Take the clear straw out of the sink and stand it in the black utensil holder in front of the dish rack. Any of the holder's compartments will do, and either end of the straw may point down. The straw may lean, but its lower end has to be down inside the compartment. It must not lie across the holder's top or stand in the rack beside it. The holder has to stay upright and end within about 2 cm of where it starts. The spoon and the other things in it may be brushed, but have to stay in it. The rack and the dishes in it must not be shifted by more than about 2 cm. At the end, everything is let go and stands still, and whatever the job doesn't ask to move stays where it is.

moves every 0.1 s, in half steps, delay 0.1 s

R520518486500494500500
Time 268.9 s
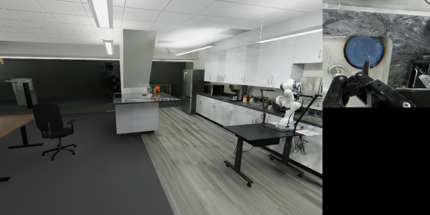C513 R999636969503599515467487594088e994560885

R539538475501488502500
R559554465501484502500
R551546468500486503500
R556550467500476503500
R557552466500464503500
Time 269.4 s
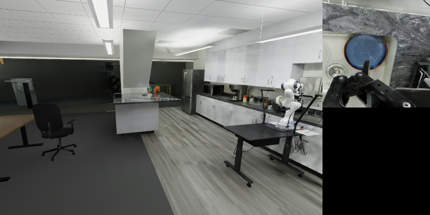C513 R999643965500599516462485591088e997558886

R550542472498468501500
R551546468500464503492
R553550470500458503492
R559554467499450506488
R563558466499446506494
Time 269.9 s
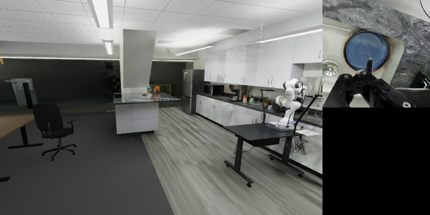C513 R999652959494599516444484581079e999555889

R565560469498444507489
R567562471498444507494
R565564472498444507489
R565564472498444507494
R562566472495444507489
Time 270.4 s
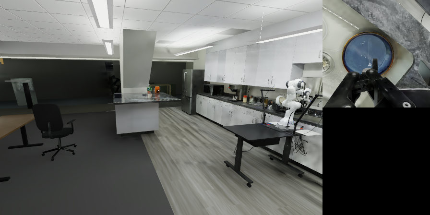C513 R999664952484598512421480558063e999553894

R562568472495444507493
R560570472494442505489
R558572473494442505494
R557574471494444505489
R554574471494444505494
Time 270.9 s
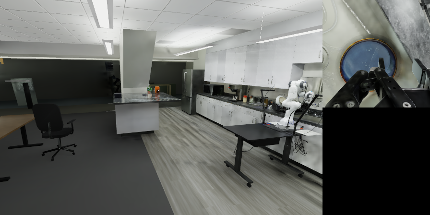C513 R999677945477597502407477529048e999555901

R553576470494444505489
R550578469494444505494
R547580469493444504495
R543582470493444504500
R537586470494446502500
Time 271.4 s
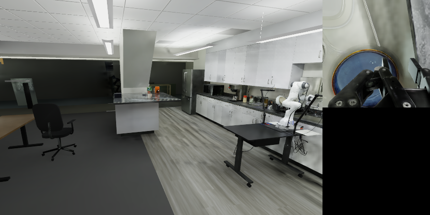C513 R999692940474596490404474498036e999559908

R533588471494448502500
R529572476494460502500
R522574477496470501500
R518578478497478500500
R513582479497482500500
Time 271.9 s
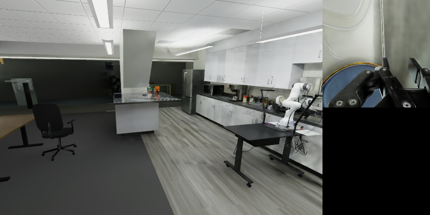C513 R999707935476595480408471475036e999564913

R510566481499486498500
R504560483499490498500
R501548486500492497500
R500542487
R499536486
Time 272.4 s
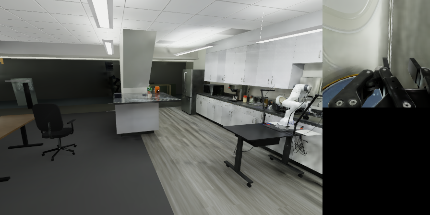C513 R999721933477595477409471470036e999569917

R499530486
R500524487
R501520489
R501518489
R501518489
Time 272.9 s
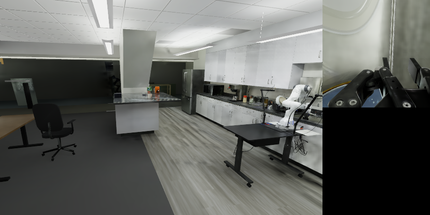C513 R999725932477595477410471469036e999571918

R501518489
R502512490
R504506492
R506502492
R506500492
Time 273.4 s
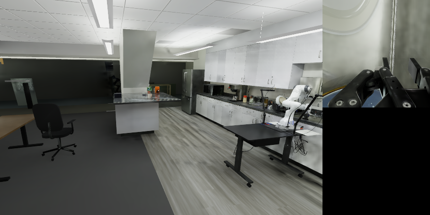C513 R999728931477595477410471469036e999572919

R505498493
R503498495
R500498497
hold
hold
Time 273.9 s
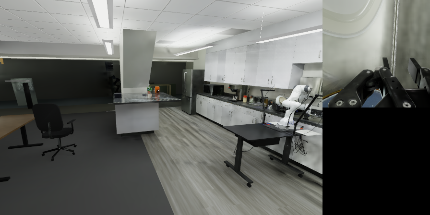C513 R999728930478595477410472468036e999572918

hold
R493514501500500500491
R487526500500500500491
R484530500500500500494
R487536500498502501496
R488536502
R493534504
